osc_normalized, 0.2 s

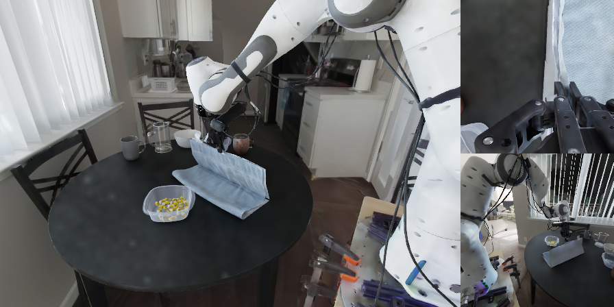R 648 -97 179, -4 -31 -95, 10 95 -31, 9. Camera 142 583 545, 51 -75 -41, -82 -57 1

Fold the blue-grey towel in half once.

[0.011, 0.123, -0.099, -0.141, 0.014, 0.001, 1.00]
